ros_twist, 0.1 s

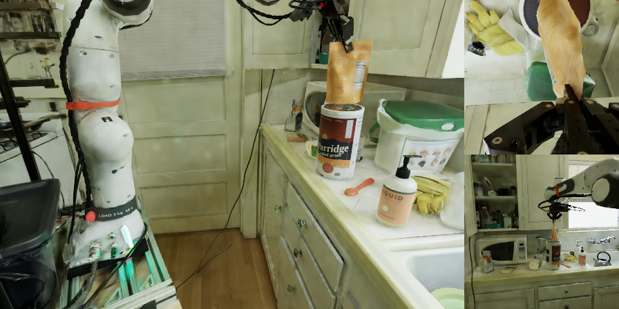R 693 -164 418, 48 -22 -85, 47 88 3, 2. Camera 9 -688 396, 44 82 -37, 88 -48 -2

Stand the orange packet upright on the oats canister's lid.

twist: {linear: {x: -0.001, y: 0.003, z: -0.042}, angular: {x: 0.11, y: -0.02, z: 0.00}}
gripper: {position: 0.000}
